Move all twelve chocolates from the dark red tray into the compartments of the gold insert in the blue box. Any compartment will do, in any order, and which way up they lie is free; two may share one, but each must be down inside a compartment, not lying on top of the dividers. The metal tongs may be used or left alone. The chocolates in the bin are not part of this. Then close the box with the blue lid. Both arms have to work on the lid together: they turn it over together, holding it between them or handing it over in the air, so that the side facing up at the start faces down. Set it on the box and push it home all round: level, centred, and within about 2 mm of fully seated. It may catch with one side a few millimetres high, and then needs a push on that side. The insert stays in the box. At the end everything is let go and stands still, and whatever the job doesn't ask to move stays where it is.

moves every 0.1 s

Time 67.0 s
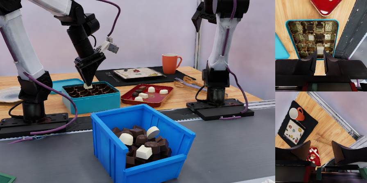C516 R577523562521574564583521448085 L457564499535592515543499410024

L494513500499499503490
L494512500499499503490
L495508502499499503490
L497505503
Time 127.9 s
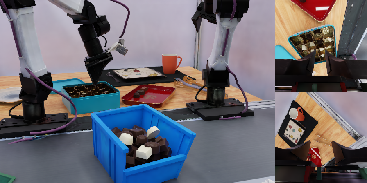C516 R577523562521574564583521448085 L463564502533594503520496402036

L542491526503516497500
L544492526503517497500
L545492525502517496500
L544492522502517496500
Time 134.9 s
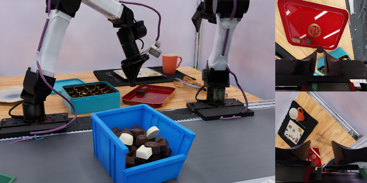C516 R577523562521574564583521448085 L497567520537592492480500402025

L454473490500479502490
L449488487499479503490
L450493488499480503490
L452493491501480501490
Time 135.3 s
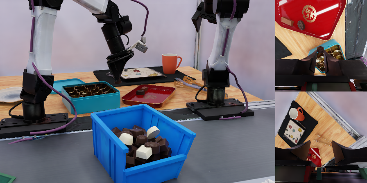C516 R577523562521574564583521448085 L481564514535593495497496400025

L455491494503480500490
L456492495504480500490
L457492496504481500490
L457493497504481500490
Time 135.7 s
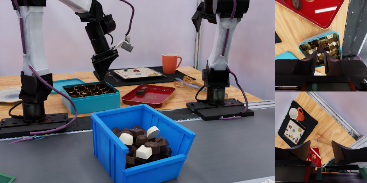C516 R577523562521574564583521448085 L469563510535594500511496401025

L456494496503481500490
L456495495503481500490
L457495494503482500490
L469496496503486501490
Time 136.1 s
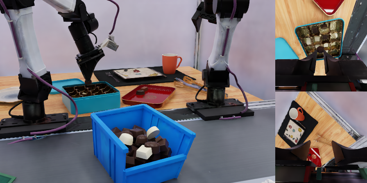C516 R577523562521574564583521448085 L455562507536593508530497404025

L472498496502488501490
L475501495500489502490
L472503494499488502490
L477501495500490501490
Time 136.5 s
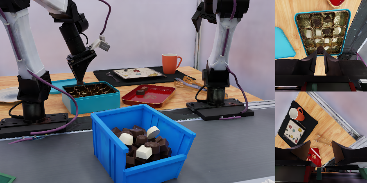C516 R577523562521574564583521448085 L448563506535593512539498408025

L482502496501493501490
L486504496501496501490
L488506497
L489506499
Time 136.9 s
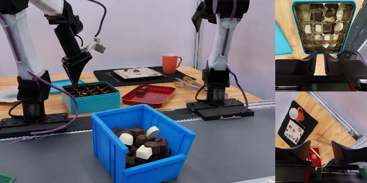C516 R577523562521574564583521448085 L444564503534593513542497409025

L490504501
L491503503
L492503504
L494501504
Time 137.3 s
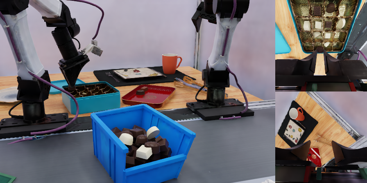C516 R577523562521574564583521448085 L441567502533594512543497410025

L497500505
L499497505
L500497505
L499497505
L499497505
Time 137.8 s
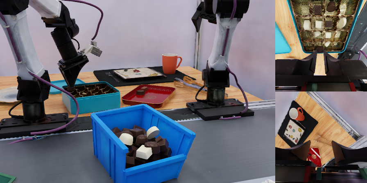C516 R577523562521574564583521448085 L441567502533594513543498410025

L499498504
L500498503
L501499502
hold
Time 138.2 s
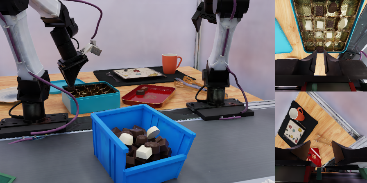C516 R577523562521574564583521448085 L441566503533593515543499410025

hold
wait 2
L500509501
L500519503
L500524502
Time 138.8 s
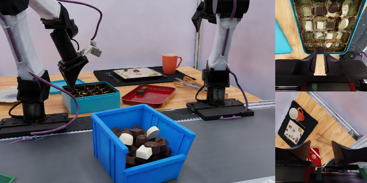C516 R577523562521574564583521448085 L441568504533593515543499410025

L500524502
L501514503
L501507505
L501503504
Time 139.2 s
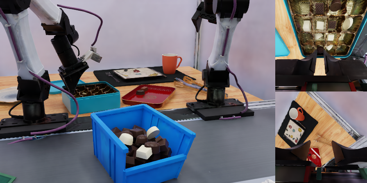C516 R577523562521574564583521448085 L441573504533593515543499410025

L500503501
L500503500499500501514
L500503499498500501506
L500503498
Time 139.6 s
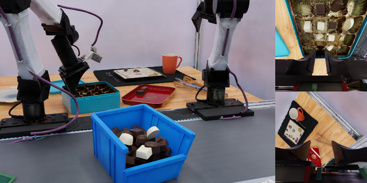C516 R577523562521574564583521448085 L441573504533593515543499410033

L500502499
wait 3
L501487500
L501474501
L509463505500503500500
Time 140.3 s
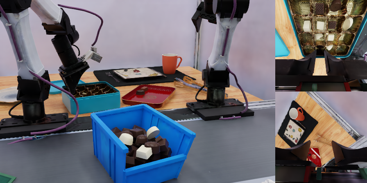C516 R577523562521574564583521448085 L441572504533593514543498410031

L517456509501505500500
L528466511501507500500
L533480510498507501500
L535493511496506502500
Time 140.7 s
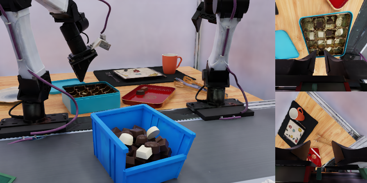C516 R577523562521574564583521448085 L451563509536593512533500406031

L536497515497505502500
L537495519500505501500
L538494522502505501500
L539493525503505500504
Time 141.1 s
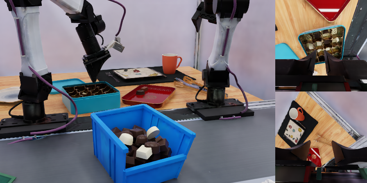C516 R577523562521574564583521448085 L463564512535594504524495403031

L540493527504505500500
L540494527504505500500
L541494526504505500500
L541496526504505500500
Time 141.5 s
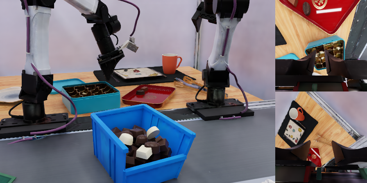C516 R577523562521574564583521448085 L475565518535594501515496401034

L541497526503505500500
L540501525503506500500
L539503524503506500500
L537507521502507500505
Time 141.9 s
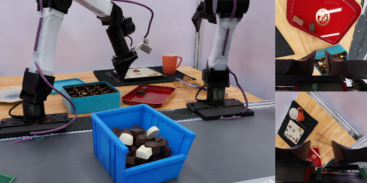C516 R577523562521574564583521448085 L488567525536593500508496400035

L536508520502507500505
L525504515502506500500
L522503512502506500500
L519502510502506500500
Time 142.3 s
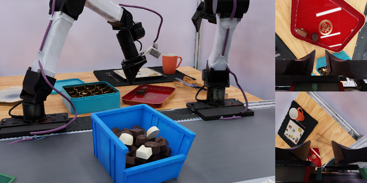C516 R577523562521574564583521448085 L497572529535594498503497400038

L521501512502506499500
L518502509502505500500
L513503507501504500500
L511502506
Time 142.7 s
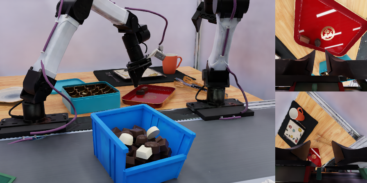C516 R577523562521574564583521448085 L501575531535594497499497400038

L510501506
L509501505
L509500505
L510500506
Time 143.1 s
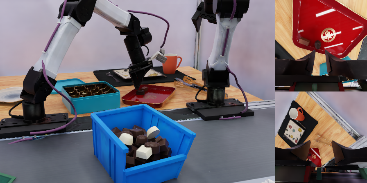C516 R577523562521574564583521448085 L502577532534594496499496400038

L511499507
L509498506
L508496506503501498500
L507493506503500498500
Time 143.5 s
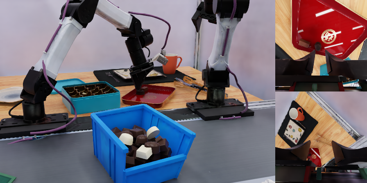C516 R577523562521574564583521448085 L504579532534594496498496400038

L507493506503500498500
L506493505503500498500
L506493505502500498500
L505493505
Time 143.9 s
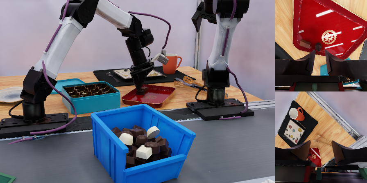C516 R577523562521574564583521448085 L504578532535594496498497400038

L504494505
L502497502
hold
hold
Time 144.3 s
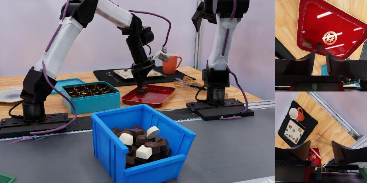C516 R577523562521574564583521448085 L505577534536593498498498400038

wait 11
L500504500
L500507501
L501508502
L500509501
L501509502
